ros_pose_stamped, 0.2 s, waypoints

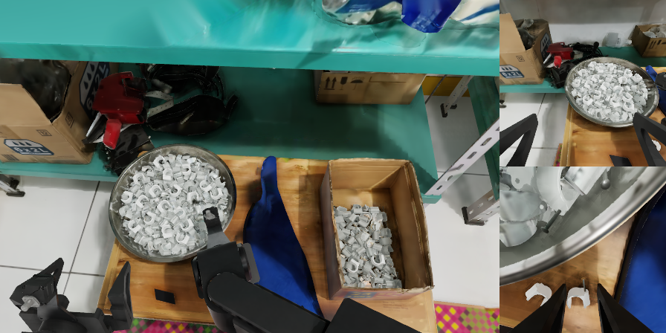R 473 52 15, 13 4 -99, 35 -94 0, 32. L 437 238 165, 93 2 -38, 2 -100 -1, 99. Camera 340 -21 711, 46 6 -89, 8 -100 -3
right_pose: {position: {x: 0.4731, y: 0.0515, z: 0.0147}, orientation: {x: -0.982, y: -0.177, z: -0.069, w: 0.010}}
right_gripper: {position: 0.0319}
left_pose: {position: {x: 0.4371, y: 0.2377, z: 0.1655}, orientation: {x: -0.830, y: -0.005, z: -0.558, w: 0.010}}
left_gripper: {position: 0.0995}

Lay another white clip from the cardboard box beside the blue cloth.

right_pose: {position: {x: 0.4758, y: 0.0480, z: 0.0326}, orientation: {x: -0.982, y: -0.176, z: -0.069, w: 0.012}}
right_gripper: {position: 0.0341}
left_pose: {position: {x: 0.4371, y: 0.2376, z: 0.1655}, orientation: {x: -0.830, y: -0.004, z: -0.558, w: 0.010}}
